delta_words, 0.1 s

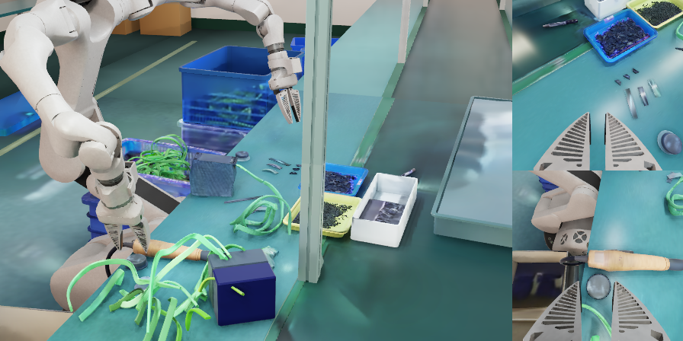R -299 760 1358, 6 92 39, 99 0 -15, 56. L 132 694 2150, 25 91 -34, -81 0 -59, 25. Camera 820, 0 38 92, 100 0 0

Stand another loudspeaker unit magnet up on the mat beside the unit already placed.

R right 2 down 13 away 2 tipaway 0 open 1 L right 0 open 1
